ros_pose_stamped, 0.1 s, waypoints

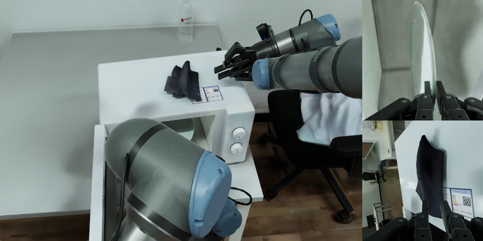R 656 -176 325, 11 86 -50, -7 -49 -87, 19. L 527 -23 138, 89 38 -24, -22 -9 -97, 9. Camera -122 -3 961, 68 -5 -73, -8 -100 0
right_pose: {position: {x: 0.6561, y: -0.1765, z: 0.3252}, orientation: {x: -0.864, y: 0.058, z: -0.029, w: 0.500}}
right_gripper: {position: 0.0193}
left_pose: {position: {x: 0.5273, y: -0.0228, z: 0.1384}, orientation: {x: -0.656, y: 0.435, z: -0.341, w: 0.514}}
left_gripper: {position: 0.0094}

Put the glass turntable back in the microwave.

right_pose: {position: {x: 0.6359, y: -0.2385, z: 0.3684}, orientation: {x: -0.868, y: 0.130, z: -0.063, w: 0.475}}
right_gripper: {position: 0.0190}
left_pose: {position: {x: 0.5741, y: -0.0157, z: 0.1300}, orientation: {x: -0.662, y: 0.434, z: -0.336, w: 0.511}}
left_gripper: {position: 0.0000}
